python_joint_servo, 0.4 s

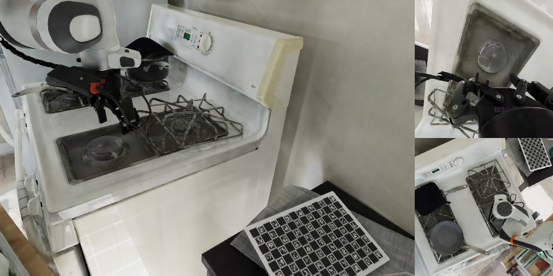R joints 13 -7 3 -155 0 150 11, 392 117 43, 1 1 -100, -10 99 0, 88. Camera 70 -466 410, 66 53 -53, 65 -76 4
arm.servo_j([0.231, -0.122, 0.060, -2.710, -0.002, 2.611, 0.186])
arm.gripper.move(0.088)

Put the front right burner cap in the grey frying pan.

arm.servo_j([0.226, -0.027, 0.060, -2.724, -0.027, 2.711, 0.204])
arm.gripper.move(0.089)
